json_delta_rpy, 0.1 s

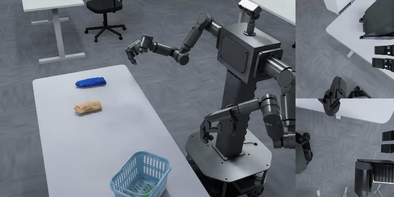R 435 -662 138, -20 10 -98, 52 85 -1, 118, tips -60 -31 152, -101 -166 146, -75 -185 143, -6 -90 64. L 420 434 256, -23 41 -88, 90 -26 -36, 81, tips -59 68 138, -75 157 130, -55 187 129, -11 105 32. Base. Camera 1188 1394 1276, -31 -76 -56, -93 38 0

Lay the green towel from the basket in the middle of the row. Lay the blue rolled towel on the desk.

{"right": {"grip": 0.96}, "left": {"grip": 0.64}, "base": {"forward": 1.6, "left": 0.0, "turn_left": 0.0}}
